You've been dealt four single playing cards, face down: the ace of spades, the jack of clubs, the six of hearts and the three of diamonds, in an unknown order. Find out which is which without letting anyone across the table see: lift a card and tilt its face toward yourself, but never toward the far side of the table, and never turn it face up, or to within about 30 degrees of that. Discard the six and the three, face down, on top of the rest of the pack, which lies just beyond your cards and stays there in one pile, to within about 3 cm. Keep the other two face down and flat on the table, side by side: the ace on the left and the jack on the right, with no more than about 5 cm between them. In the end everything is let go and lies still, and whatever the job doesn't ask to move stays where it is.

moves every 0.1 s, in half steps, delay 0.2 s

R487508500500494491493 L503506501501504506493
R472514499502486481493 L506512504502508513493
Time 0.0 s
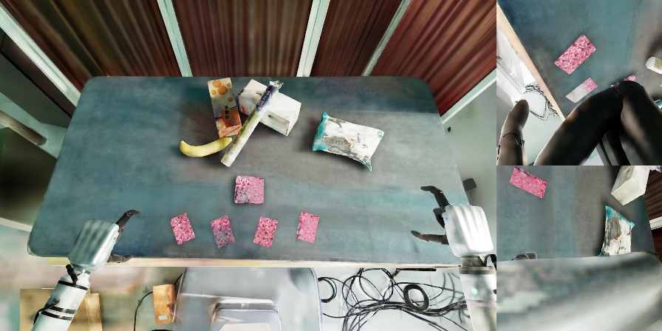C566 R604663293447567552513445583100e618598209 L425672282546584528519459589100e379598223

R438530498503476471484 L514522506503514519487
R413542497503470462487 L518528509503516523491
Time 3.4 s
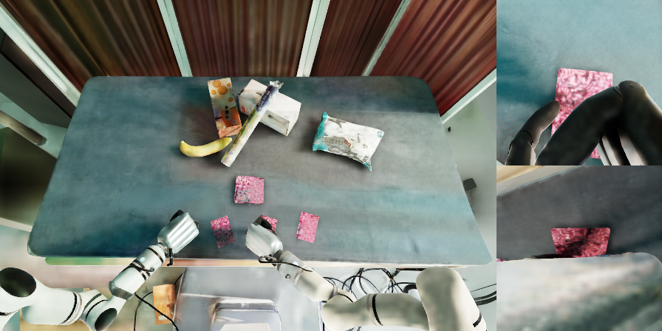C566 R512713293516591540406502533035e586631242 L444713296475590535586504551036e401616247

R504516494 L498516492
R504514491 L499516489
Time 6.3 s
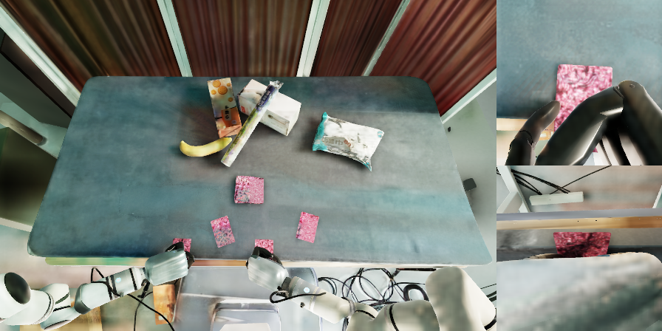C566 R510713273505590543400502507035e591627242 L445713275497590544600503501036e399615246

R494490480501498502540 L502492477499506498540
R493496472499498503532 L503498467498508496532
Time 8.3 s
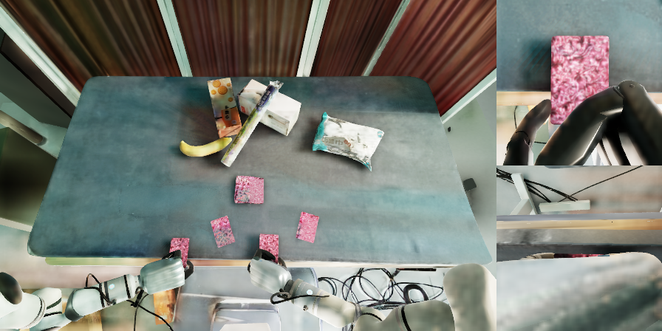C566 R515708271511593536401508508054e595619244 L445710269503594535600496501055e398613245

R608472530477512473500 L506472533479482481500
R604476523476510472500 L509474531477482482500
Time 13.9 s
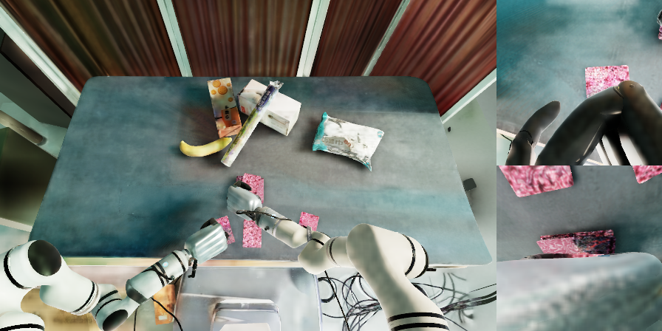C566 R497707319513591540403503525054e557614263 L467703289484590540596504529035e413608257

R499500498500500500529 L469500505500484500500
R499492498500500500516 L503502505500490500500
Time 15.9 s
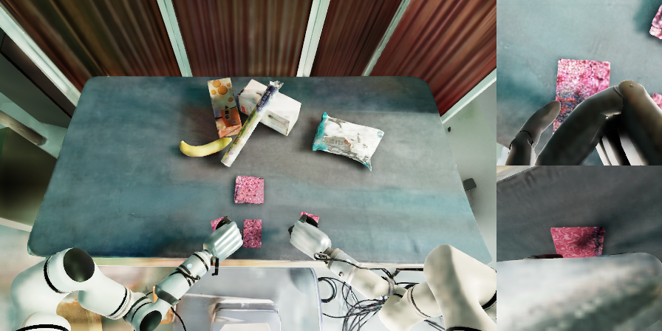C566 R544711294517591539406503534036e588616251 L478711290480590538592504539035e422620256

R505514522 L491514522
R504518516 L493514517
R499518503 L497516504
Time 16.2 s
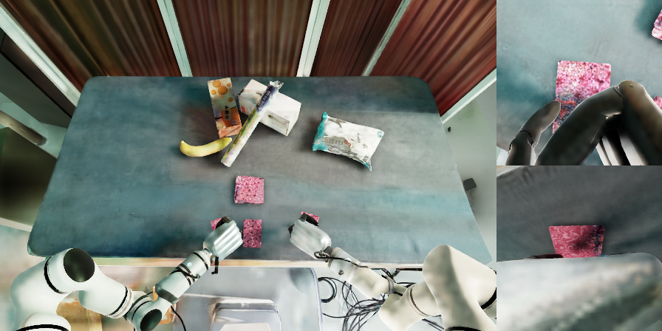C566 R545711295516591539406502534036e588617251 L477712292480590538592504540035e422620256

R496512479500494500500 L502512481499508498500
R497510459499490498500 L500510464497516499500
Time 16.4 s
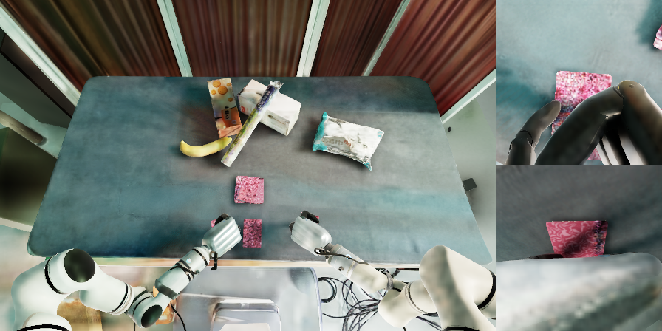C566 R545713297516590540406502534036e587618251 L477713294480590539592503540035e422620256

R497510434496482497500 L497510445496526502500
R496510419495476498500 L496510435497534504500
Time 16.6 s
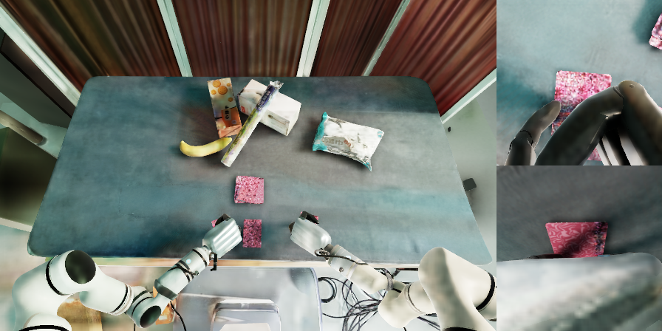C566 R545713296515590541405502532036e587619250 L477713293482590540593502537035e421621255

R501510414496474497500 L495510429497536504500
R501510414497474499500 L493510429496536502500
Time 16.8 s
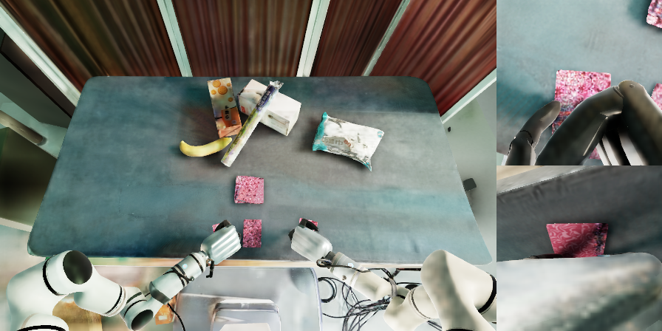C566 R544713290513590542403502526036e588619249 L478713288487590542596502527035e420620255

R503510427497478499500 L491510439495530503500
R502510438496482497500 L490510451497526504500
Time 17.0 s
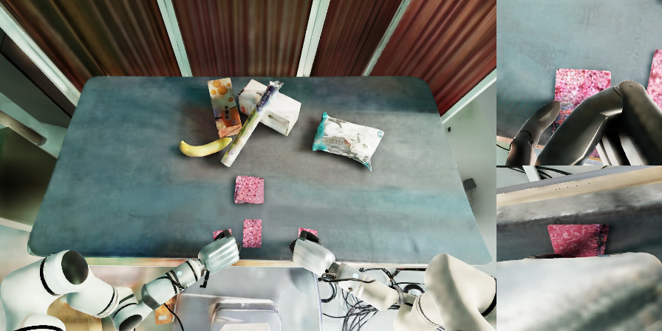C566 R544713282509590543401502517036e590619248 L478713282492590543599502515035e419619255

R500510462496490497500 L493510470497514504500
R503508480495496498500 L494510483497506504500
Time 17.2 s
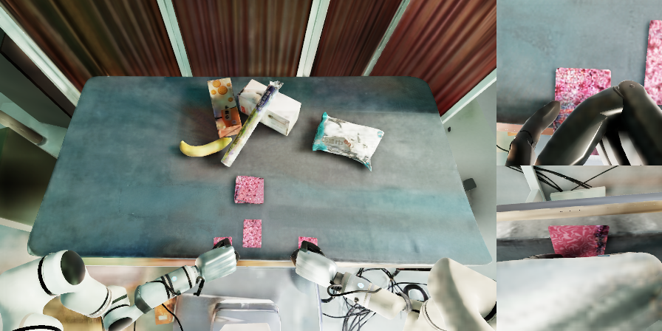C566 R544713276506590544400502510036e591620247 L477713277496590543600501505035e418618255

R503508489 L495510489
R503510489 L495510489
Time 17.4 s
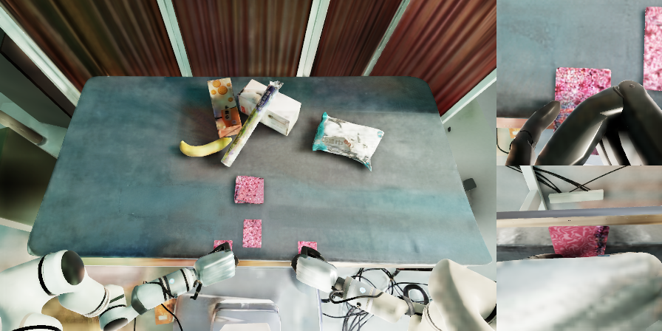C566 R543713273504590544400501507036e591620247 L477713275498590544600502502035e418618255

R504510491 L495510489
R504508491 L495510489
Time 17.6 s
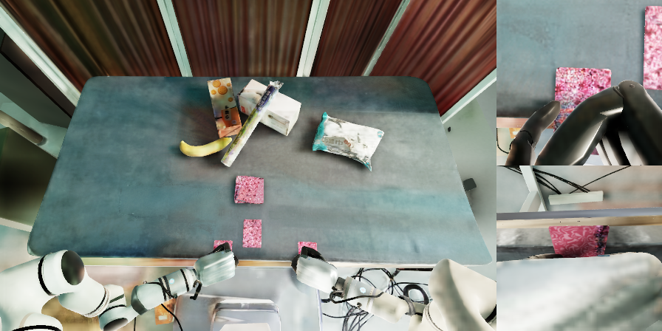C566 R543713273504590543400501507035e591620247 L477713275498590544600502501035e418618255

R503508492 L495510491
R503510492 L495510491
R505510493 L495510489
R505508493 L495510489
R503496492 L495496491
R504482494 L495482491
R501480479499500498540 L497484481499502503540
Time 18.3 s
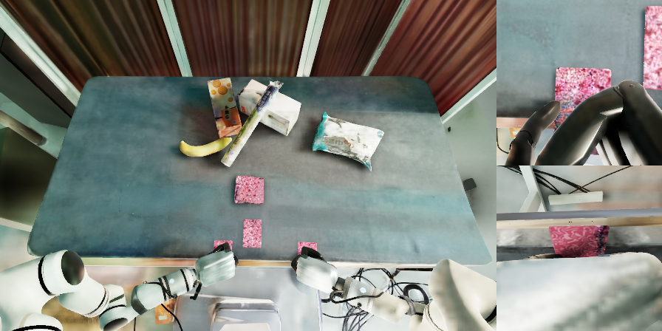C566 R543713273504590543400502507035e591620247 L477713274498590543600502501035e418618256

R497484468502500499540 L501492475500502500540
R494500462498502501532 L504498464499502498532
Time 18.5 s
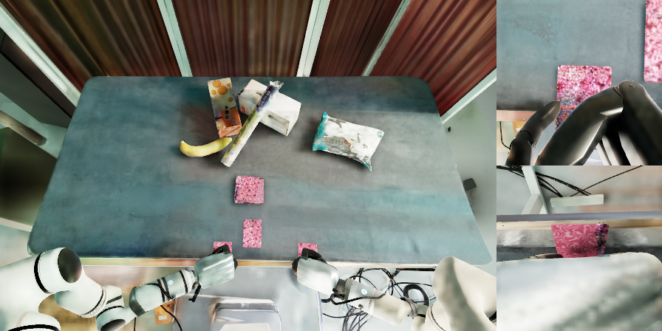C566 R543711271505591542400503506041e592618247 L477711273497590543600503500041e417616256

R497506472498502501516 L506498463499504498516
R498512483500502500509 L505506475498502496509
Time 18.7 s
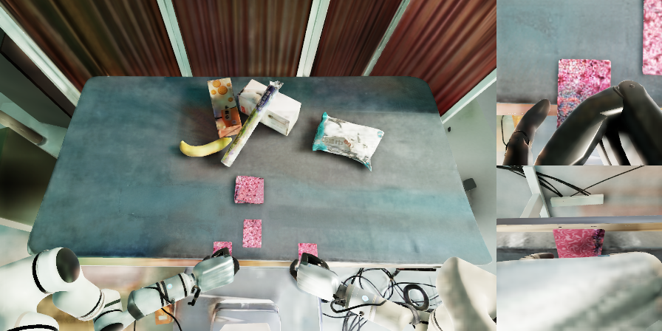C566 R543710268505590543400503506066e593618247 L477711271497590543600504500066e417616256

R497518490500500500505 L502514490
R498520496 L499518498
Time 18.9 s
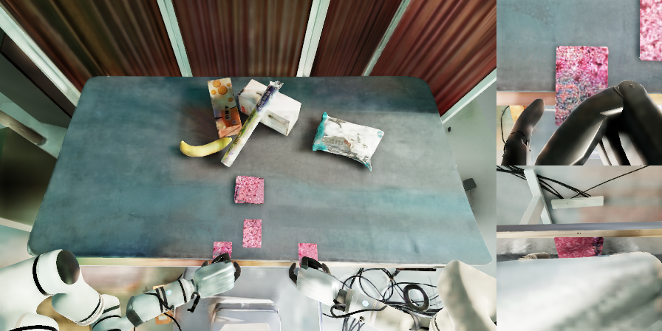C566 R543711266505590542400503507074e594619245 L477711267498591542600503499075e416617255

R499520498 L501516497
R499512498500500500465 L501510497500500500465
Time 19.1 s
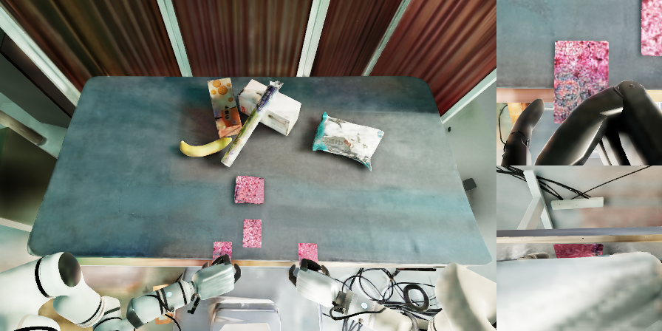C566 R543712265505590542400503507075e593620244 L477713267499591542600502499075e416619254

R499504498500500500465 L501504497500500500465
R498500501500500500483 L500500500500500500483
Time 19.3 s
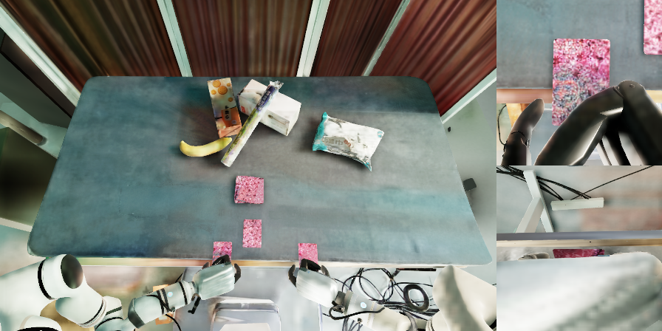C566 R543714265505590542400503507070e593622244 L477714267499591542600502499070e417620254

R498500501500500500495 L500500500500502500495
R500502500500500500495 L500500500500502500495
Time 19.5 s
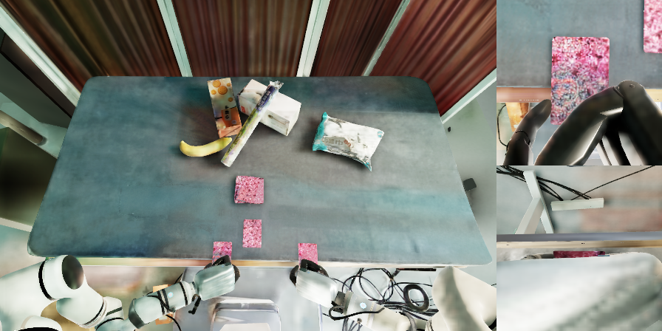C566 R543714265505590542400503507054e593622244 L478714266499591542600502499055e417621254

R500500500500500500495 L500500500501500502495
R498486501500500500505 L499486503501500502505
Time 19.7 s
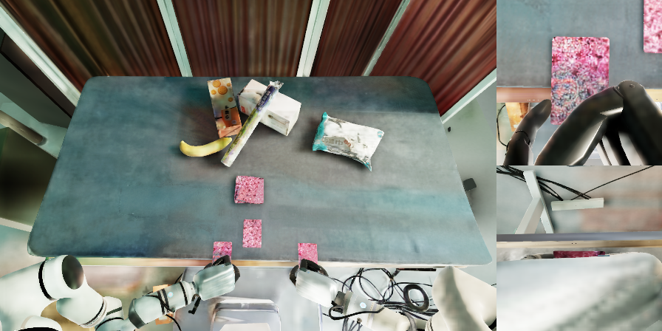C566 R543714265505590542400503507054e593622244 L478714266499591542600502499055e417621254

R499470503 L500470504
R504472516494506492500 L500470513494496492500
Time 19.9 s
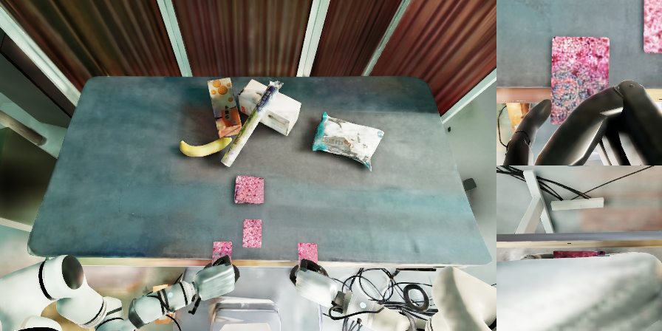C566 R542714265505590542400503507054e593622244 L477714266498591542600502499055e417620254

R508480525486510485500 L500478518486490485500
R517478534479514477500 L500476527483488480500
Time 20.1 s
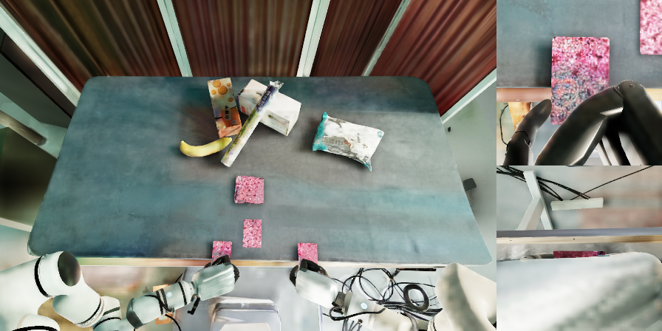C566 R542711265506591541400504508054e593618246 L477711266499591541600502499055e416618255

R525472536478514471500 L501470529479486477500
R533472537478516471500 L499468532479486477500
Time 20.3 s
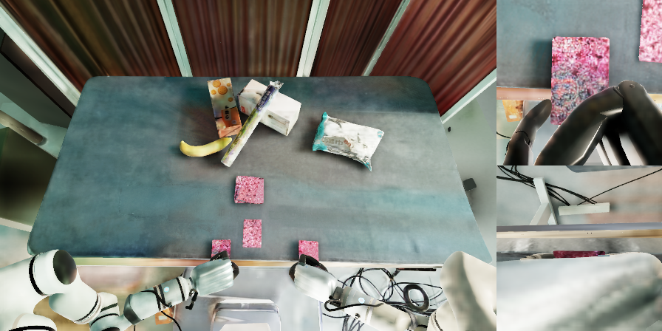C566 R543709267513593535401510511054e592612250 L477709268503594534600495504055e415616255

R538478534478516471500 L499468532477486478500
R546480533479516468500 L499470532476486479500
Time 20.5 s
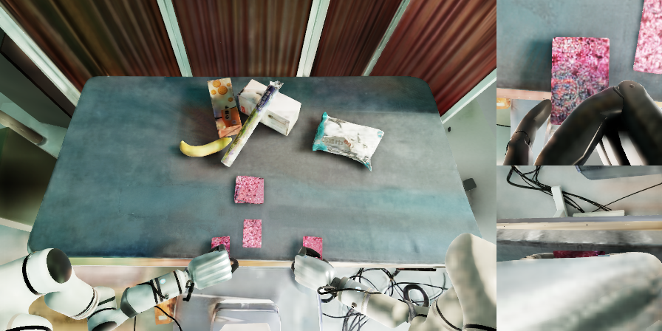C566 R545706270524594526403521515054e589602255 L477707270510596526599488510055e414614256

R549480529481514467500 L499472530476486479500
R554476526481514467500 L499474528477486481500
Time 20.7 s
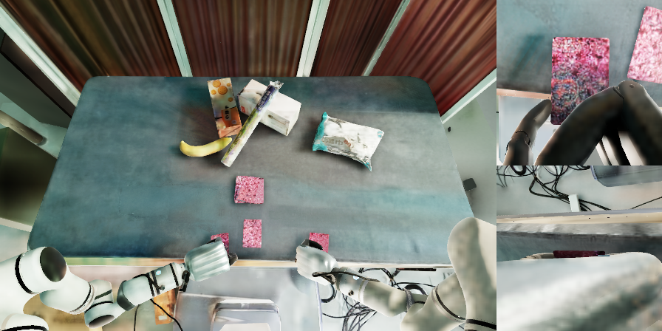C566 R549705273535592516407532518054e585593259 L477704273516597516597481517055e413612256

R556474525481514467500 L499474528475486482500
R558472524482514464500 L499476528472488481500
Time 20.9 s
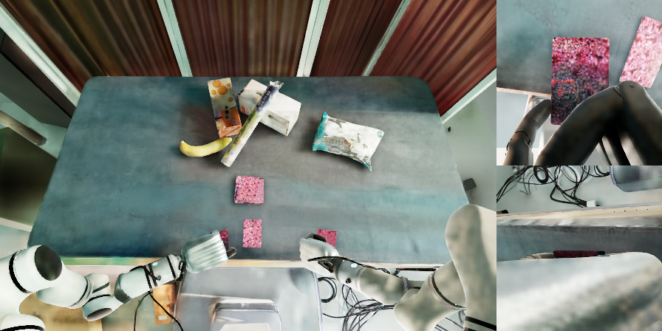C566 R554703275546588507412544520055e580584261 L477702275523597507594476525055e412611256

R557472520483512464500 L498478526473488482500
R557474520484512465500 L497480524474488484500
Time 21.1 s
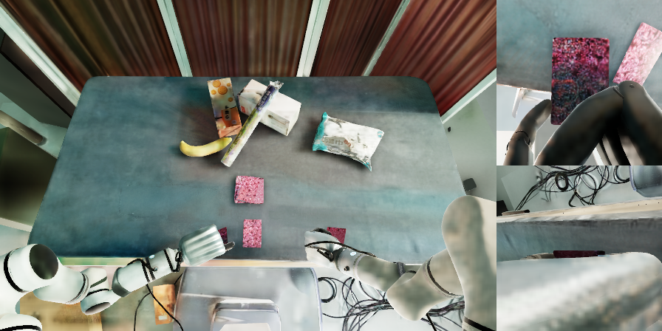C566 R560700277556583498419555521055e573576262 L477699277530595498590472533055e412609256

R558476517484512465500 L496480522471488483500
R556476516485510463500 L494482523470490486500
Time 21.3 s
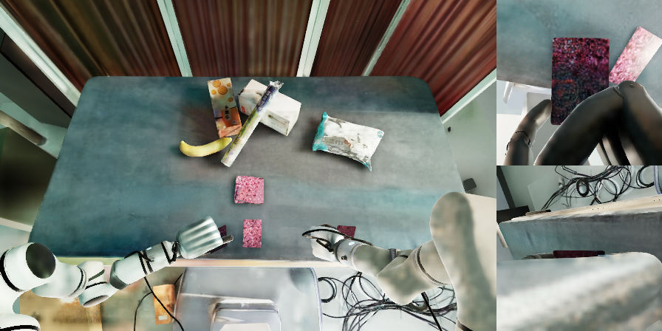C566 R565698279566575491428566521055e566570262 L477697280537592489587471540055e411608257

R553478511485510463500 L495482521469490487500
R548482509483508464500 L496484518471492488500
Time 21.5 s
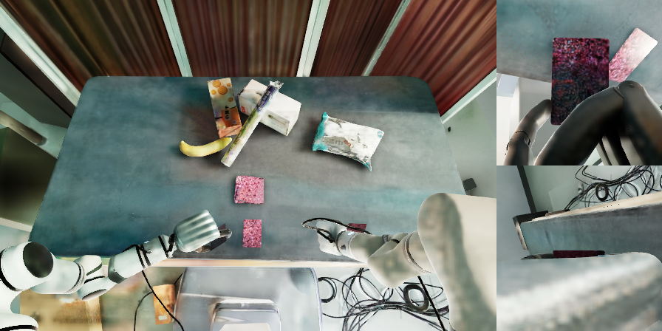C566 R572696281574565484438576520055e561567262 L476695281543588480583470548055e411607257

R547484508483508462500 L495486516471492488500
R535488502487506466500 L495486512473494491500
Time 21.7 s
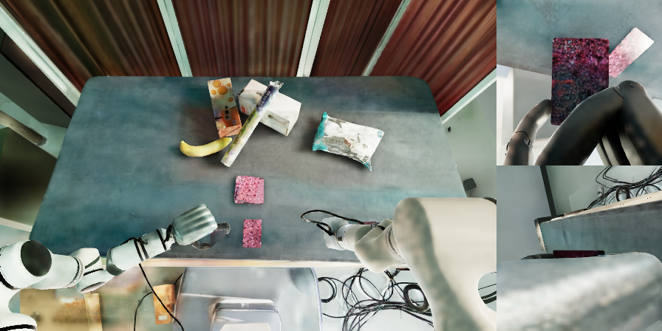C566 R577694282581554478449584517055e554567262 L476693283549582471579472555055e411606257

R527492500489504470500 L496488509477496494500
R516496501494502483500 L498494505489498497500
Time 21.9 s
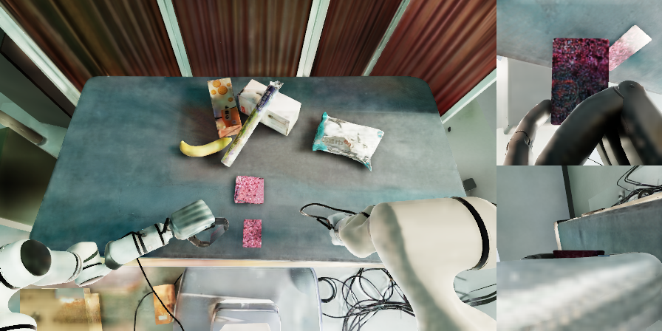C566 R581692283586542473460591514055e549569263 L476692285554576464576475560055e412605258

R505498502
hold
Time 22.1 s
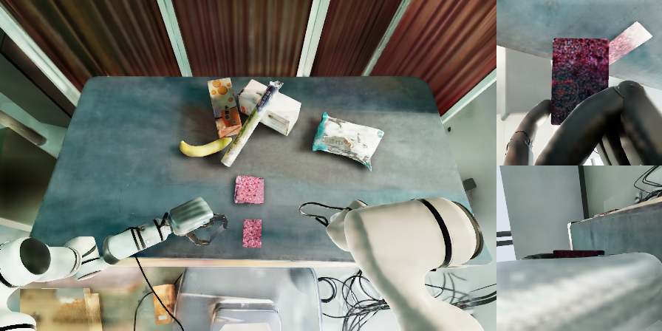C566 R583692283590533470469594511055e544572263 L476691285556572459574478563055e412604258

hold
hold
